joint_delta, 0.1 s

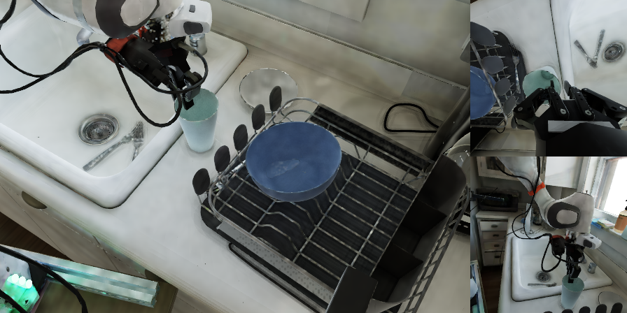R joints -15 -1 -16 -140 -12 139 11, 406 -262 114, -6 -12 -99, 50 85 -13, 31. Camera -128 -498 756, 54 13 -83, 23 -97 0

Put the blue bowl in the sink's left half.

R503460502515498444508499
